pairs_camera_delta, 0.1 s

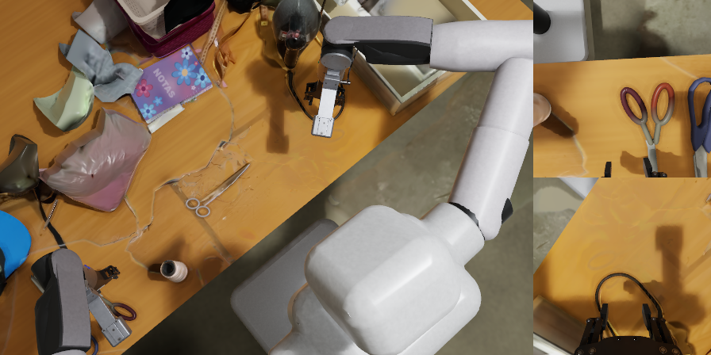R 134 -182 1191, -1 26 97, -98 -20 5, 46. L -376 247 1154, 0 25 97, -79 60 -16, 43. Camera 1241, 0 -25 -97

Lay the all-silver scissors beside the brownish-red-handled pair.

R: position x=+0 y=+0 z=+0 | L: position x=+23 y=-26 z=+7 rotation rx=+0.0 ry=+2.1 rz=+7.8 grip=-1
